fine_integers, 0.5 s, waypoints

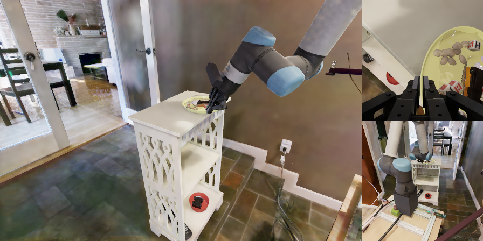R 564 102 32, 53 7 -84, 75 -49 44, 4. Camera 148 585 278, 70 -57 -42, -64 -76 -4
56437,10152,3183,24166,14451,7515,390

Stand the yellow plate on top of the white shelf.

56491,10129,2960,24126,14429,7487,0
